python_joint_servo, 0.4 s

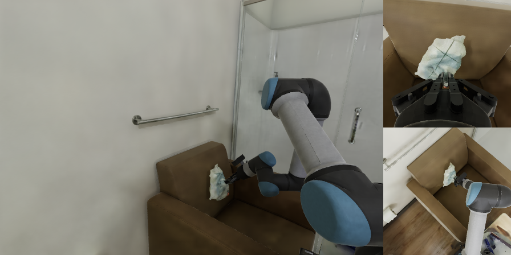R joints -232 -30 112 -207 -58 -43, 592 -329 -86, 72 -6 -69, -1 -100 8, 10. Camera 150 542 448, 62 -75 -23, -77 -64 2
arm.servo_j([-4.051, -0.529, 1.961, -3.621, -1.008, -0.750])
arm.gripper.move(0.010)

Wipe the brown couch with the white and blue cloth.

arm.servo_j([-4.002, -0.688, 1.853, -3.404, -1.059, -0.771])
arm.gripper.move(0.000)
